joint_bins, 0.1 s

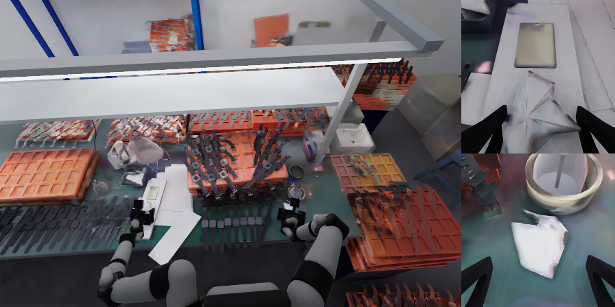R joints -71 31 -131 -76 134 -40 19, 455 -302 38, 74 -20 -64, -25 -97 1, 88. L joints -16 63 -33 -75 60 -4 -13, 510 461 38, 83 -11 -54, -13 -99 0, 64. Camera -47 31 1179, 63 -3 -78, -6 -100 -1

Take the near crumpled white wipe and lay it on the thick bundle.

129 128 129 130 128 129 128 250 128 126 129 131 126 128 127 175
